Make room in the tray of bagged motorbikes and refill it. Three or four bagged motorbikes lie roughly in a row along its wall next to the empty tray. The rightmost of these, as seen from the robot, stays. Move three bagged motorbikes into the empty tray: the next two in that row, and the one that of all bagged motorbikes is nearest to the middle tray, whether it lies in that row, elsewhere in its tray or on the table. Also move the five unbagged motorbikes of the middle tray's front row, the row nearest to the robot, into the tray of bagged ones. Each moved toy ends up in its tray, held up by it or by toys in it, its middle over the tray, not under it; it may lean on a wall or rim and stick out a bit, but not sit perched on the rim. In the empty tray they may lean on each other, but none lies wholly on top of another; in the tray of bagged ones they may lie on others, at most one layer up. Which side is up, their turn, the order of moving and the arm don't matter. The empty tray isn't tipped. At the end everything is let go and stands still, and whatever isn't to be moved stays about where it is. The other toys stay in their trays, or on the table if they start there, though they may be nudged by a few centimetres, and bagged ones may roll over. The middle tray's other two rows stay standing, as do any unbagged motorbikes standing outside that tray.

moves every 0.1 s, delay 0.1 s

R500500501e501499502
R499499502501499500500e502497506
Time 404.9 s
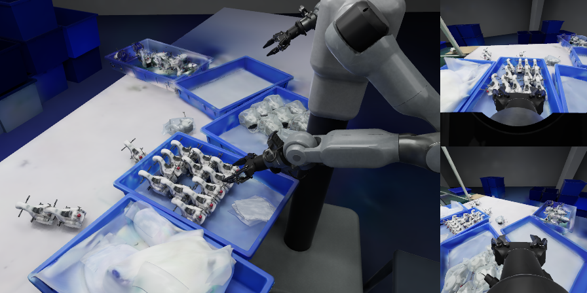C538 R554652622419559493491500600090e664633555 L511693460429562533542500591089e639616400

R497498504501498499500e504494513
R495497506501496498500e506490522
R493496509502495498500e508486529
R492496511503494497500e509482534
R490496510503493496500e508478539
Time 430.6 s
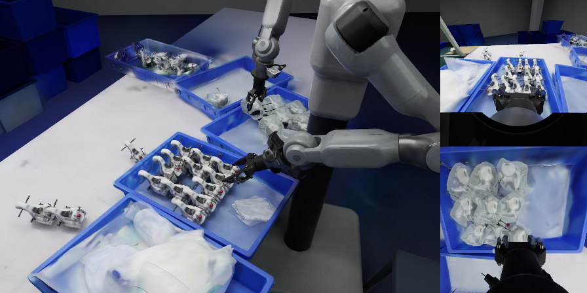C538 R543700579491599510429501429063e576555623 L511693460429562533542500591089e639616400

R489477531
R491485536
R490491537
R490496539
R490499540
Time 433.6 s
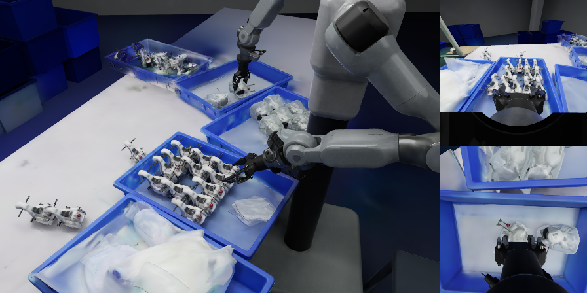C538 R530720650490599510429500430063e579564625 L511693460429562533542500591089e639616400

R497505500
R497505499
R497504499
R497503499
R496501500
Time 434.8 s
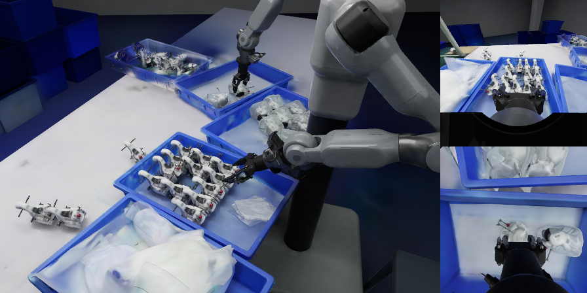C538 R529722650490599510429500430063e577566624 L511693460429562533542500591089e639616400

hold
hold
hold
R501500500500500500516
R501499500500500500516
R501488500500500500514
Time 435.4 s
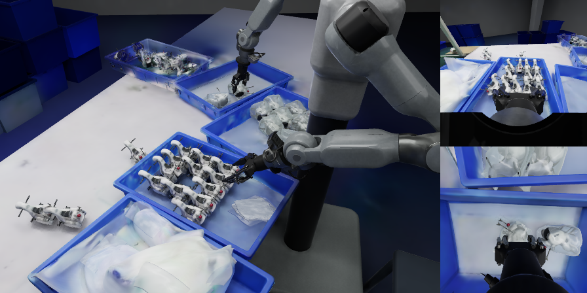C538 R529722650490599510429500430074e579564624 L511693460429562533542500591089e639616400

R501477501
R500461501
R500451500
R502448489
R507450478
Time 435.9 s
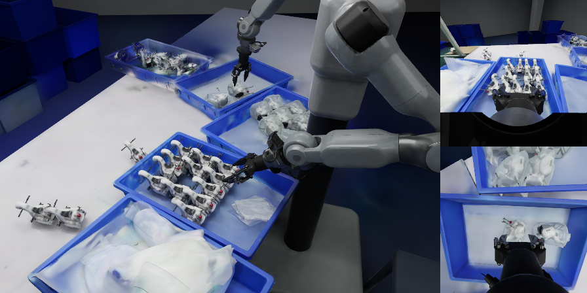C538 R531704649491599511429501430078e589555627 L511693460429562533542500591089e639616400

R510459471
R509466471
R505481482
R499493493
hold
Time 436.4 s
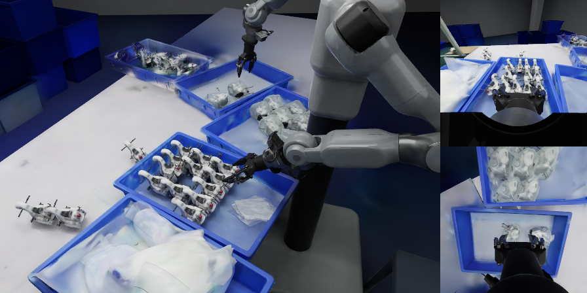C538 R534690638490599510429499430078e605547629 L511693460429562533542500591089e639616400

hold
hold
hold
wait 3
R502504493e499502500
R508515475e501509502
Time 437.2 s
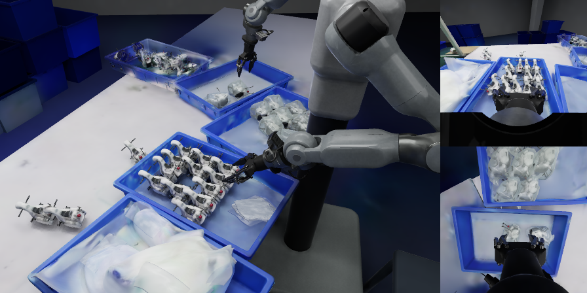C538 R535691638490599510429500430078e605549629 L511693460429562533542500591089e639616400

R517525452e503518503
R528529432499501499500e507525504
R536525422498503499500e511527504
R539517421497504499500e513526503
R539507430498505499500e514522502
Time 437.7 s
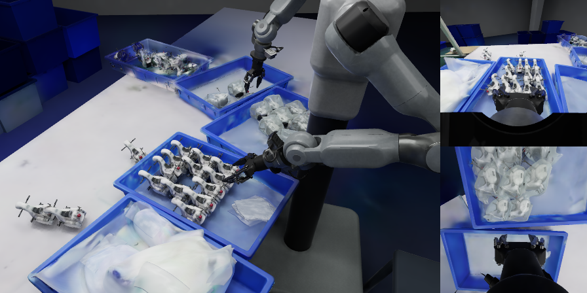C538 R547701609490599512425501433078e609557630 L511693460429562533542500591089e639616400

R533500445498505499500e513517501
R522499464497503499500e509510500
R509500485e504504500
R501500497
hold
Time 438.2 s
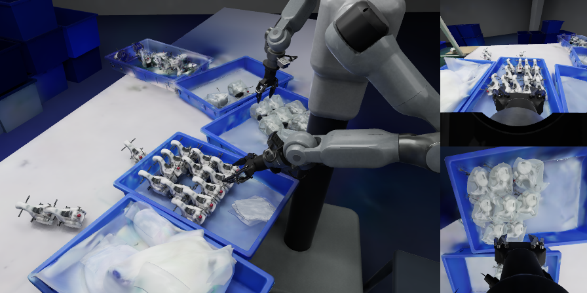C538 R556701593492599511422500437078e611563630 L511693460429562533542500591089e639616400

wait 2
R500510502501502501500
R501520504500503500500
R504529503
R501529504501501500500
R503523501
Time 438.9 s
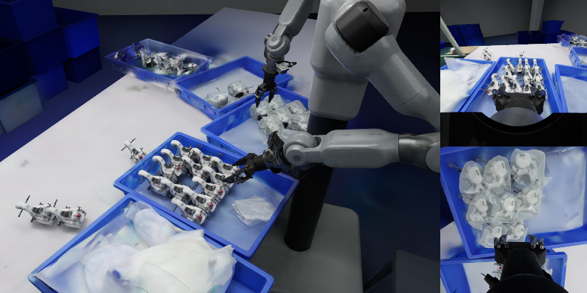C538 R556711595490599511420499440078e604565630 L511693460429562533542500591089e639616400

R503520499
R501517500
R501515500
R501512500
R500509500
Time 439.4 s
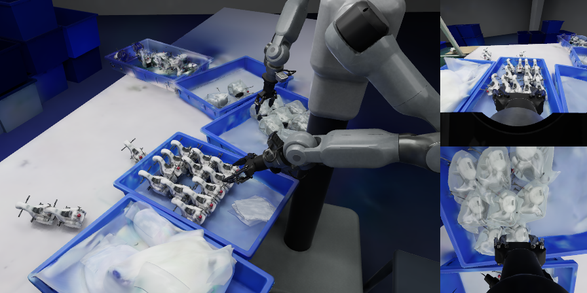C538 R557719595491599511420500440078e596568629 L511693460429562533542500591089e639616400

R499507500
R499506500
R499506500
R499506500
R499506500
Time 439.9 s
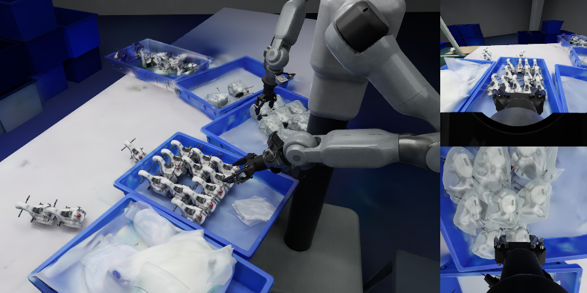C538 R557722595491599511420500440078e593570629 L511693460429562533542500591089e639616400

R500505500
R500504501
R499502501
hold
hold
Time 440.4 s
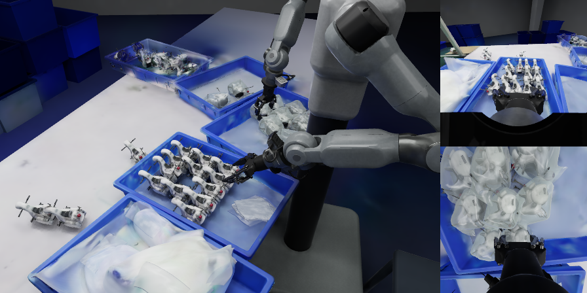C538 R557723595491599512420500440078e592571628 L511693460429562533542500591089e639616400

hold
R499500500500501500460
R500500499500500500460
R500500500500500500460
R500500500500500500460
R501500500500500500460
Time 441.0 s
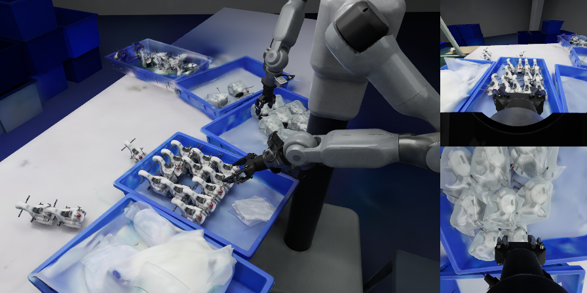C538 R556723595491599512420500440064e592570628 L511693460429562533542500591089e639616400

R501500500500500500460
R501488500
R500476500
R498460500
R497449500
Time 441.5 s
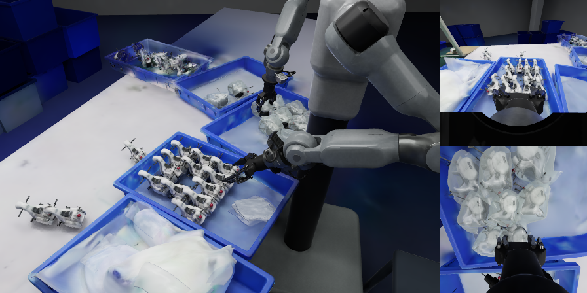C538 R558715595493599512421501439064e601568629 L511693460429562533542500591089e639616400

R496446508
R495446516
R494463527499503502490
R492480532499503503490
R494487539501503502490
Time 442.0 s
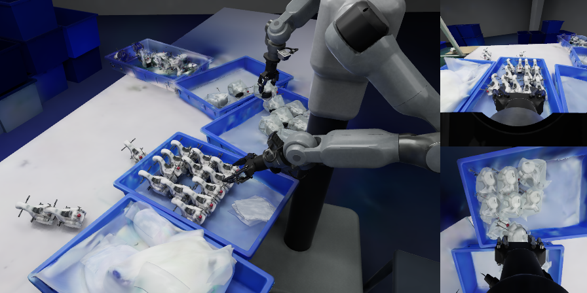C538 R558694604493599511421501438064e630566628 L511693460429562533542500591089e639616400

R497492525500503502490
R497497526
R499500532
R498499540
R498499527
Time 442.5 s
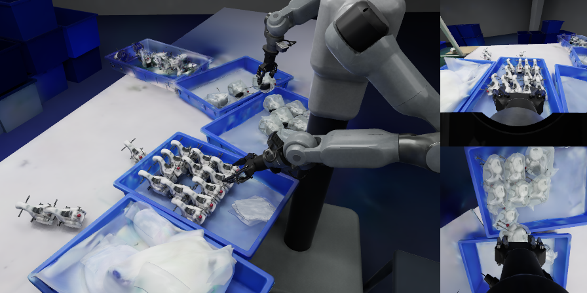C538 R558693619492599510421500439064e641571624 L511693460429562533542500591089e639616400

R498500527
R499501532
R499501540
R499500527
R499499527
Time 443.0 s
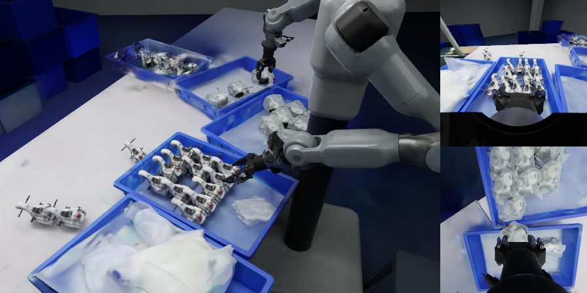C538 R558694633492599511420500440064e643572624 L511693460429562533542500591089e639616400

R498500532
R499501540
R498500527
R498499527
R498500532
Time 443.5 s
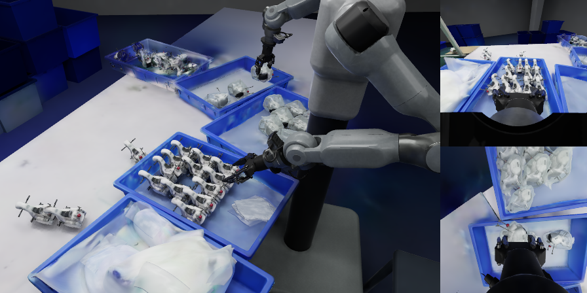C538 R558695646491599510420499440064e641571625 L511693460429562533542500591089e639616400

R500501540
R500501527
R500502527
R500504531
R502504539
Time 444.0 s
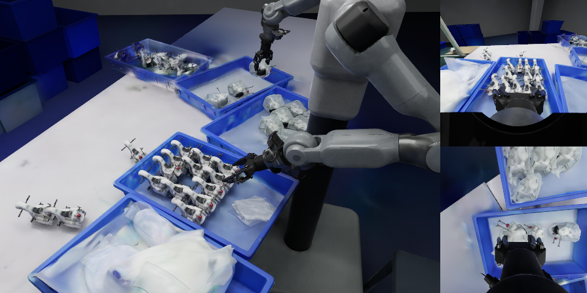C538 R557696662490599510420498440064e634568627 L511693460429562533542500591089e639616400

R502503526
R502513521
R501524520
R505528525
R505517516502499497490
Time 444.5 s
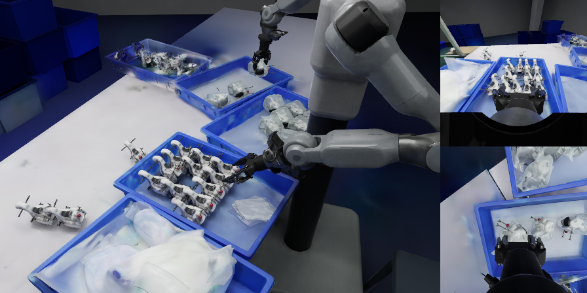C538 R557704674489599510419497441064e620564630 L511693460429562533542500591089e639616400

R505520507502499497490
R501526501
R505527500
R505522501
R503516501
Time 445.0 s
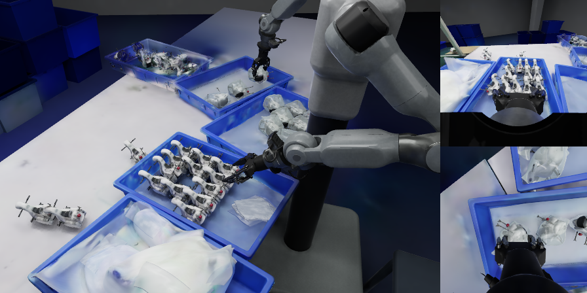C538 R558714676491599511420500441064e606565630 L511693460429562533542500591089e639616400

R501512501
R499510500
R499509500
R499508500
R499506500
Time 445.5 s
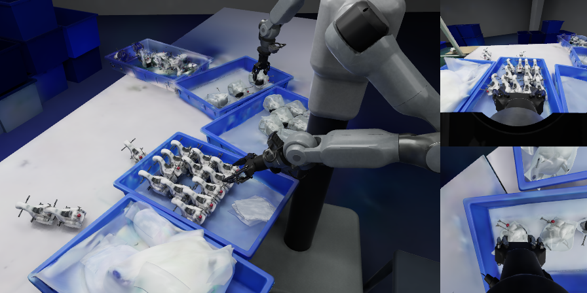C538 R559720676492599512420500440064e601568630 L511693460429562533542500591089e639616400

R498505500
R498504501
R498504501
R498505500
R498503500
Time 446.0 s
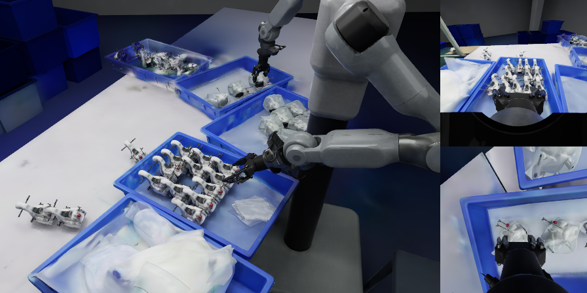C538 R559722676492599512420501440064e599570630 L511693460429562533542500591089e639616400

hold
R498499501
R498499500
R498499500
hold
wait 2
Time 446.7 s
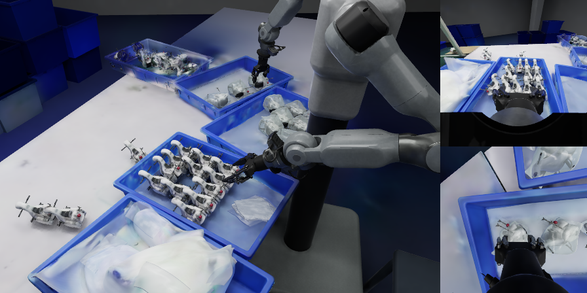C538 R558722676492599512420500440064e598570629 L511693460429562533542500591089e639616400

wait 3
R500500500500500500515
R500500500500500500515
R500491500500500500513
R500483500500500500505
R500473501
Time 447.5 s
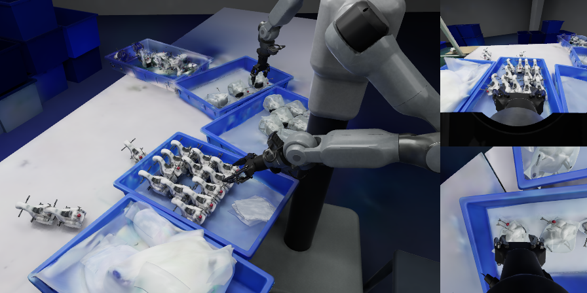C538 R558719676492599512420500440078e602568630 L511693460429562533542500591089e639616400

R501467500
R499460501
R498456500
R496460500
R494466500499501503500e538505495
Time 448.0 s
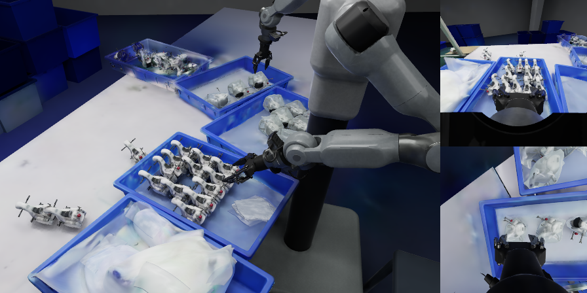C538 R559700676494599512420502440078e618563630 L511693460429562533542500591089e639616400

R495481500e520504497
R496494500
hold
R502501500
R503501500
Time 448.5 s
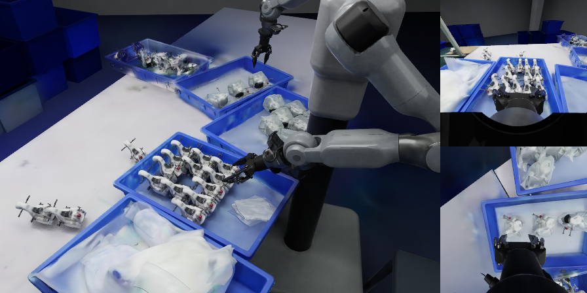C538 R558695676491599511420500440078e626564629 L511693460429562533542500591089e639616400

R503501500
hold
hold
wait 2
L502500512499500497460
L504500525497500494460
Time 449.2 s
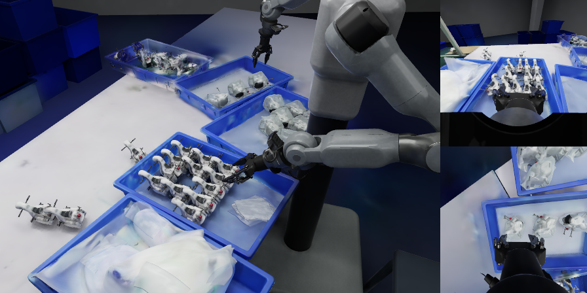C538 R558695676491599511420500440078e626564629 L511694460430564532541500591078e637618401

L503496536498501493465
L503495539498501493483e479523504
L501495533498501494493e477521501
L502496530499502495500
L501497524498501496500
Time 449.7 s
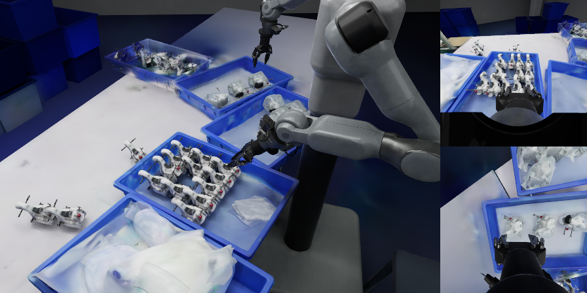C538 R558695676491599511420500440078e626564629 L513693476439574529541499591043e626626401

L502498521498502496500e419509445
L502498517497503497500e437507468
L502498514
L501498512500501499500
L502500509499500498500e474504495
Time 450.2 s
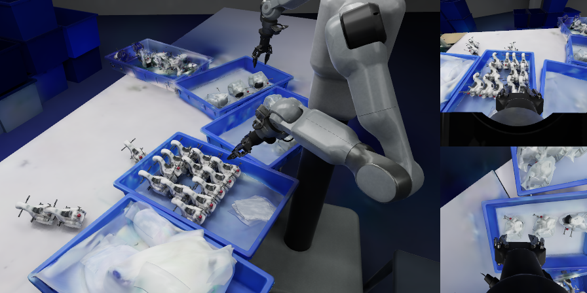C538 R558695676492599511420500440078e626564629 L515693484444578528542499591043e602631388

L500500508499501498500e471503494
L500499508
L500499507499500499500
L502501507e480503499
L500500505e484501497
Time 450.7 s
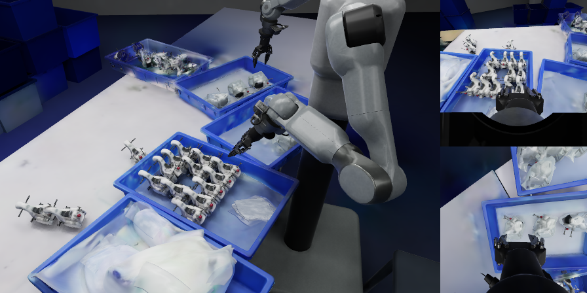C538 R558695676492599511420500440078e626564629 L515693488446580527542498591043e594633387

hold
hold
hold
L496509502
L491517504
L488523506e475504502
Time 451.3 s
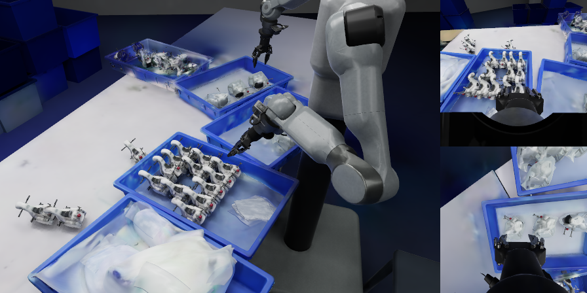C538 R558695676492599511420500440078e626564629 L513696489446580527543499590043e589633387

L487523507e469503501
L489518503
L492514503
L493513504e479500500
L492511504e475498499
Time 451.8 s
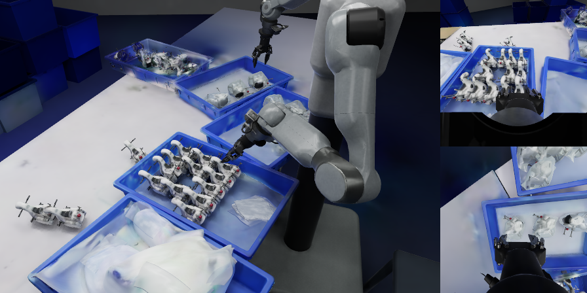C538 R558695676492599511420500440078e626564629 L509705492446580527542498591043e579634389

L493509501
L496506501
L497505502e485498499
L496505504e481497499
L495506501
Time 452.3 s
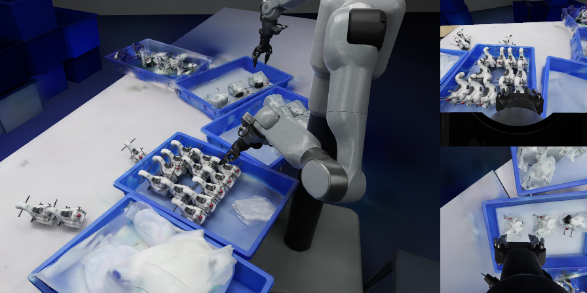C538 R558695676492599511420500440078e626564629 L506708492446580527542499591043e572634388

L496506502
L498504502
L499501503e490498499
L500500502e490497499
hold
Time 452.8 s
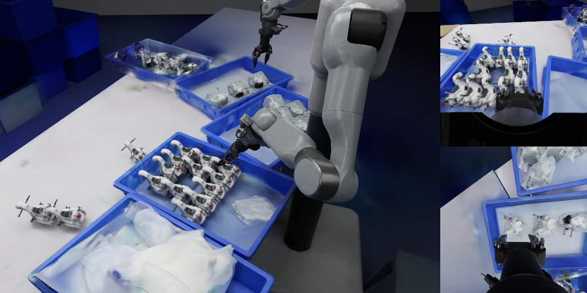C538 R558695676492599511420500440078e626564629 L505710493446580527543499590043e568633389

hold
hold
L500500500500500499460
L500500500500500499460
L499500500500500500469
